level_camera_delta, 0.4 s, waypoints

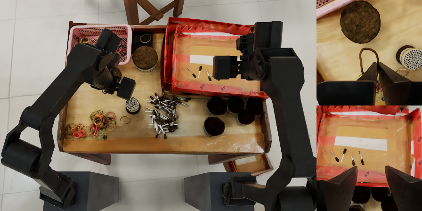R 248 675 330, -1 88 47, 100 0 1, 39. L -151 781 304, 2 100 10, 94 1 -34, 2. Camera 882, 1 95 30, 100 -2 0

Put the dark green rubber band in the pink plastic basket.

R500500500500500500501 L472486612512493498499
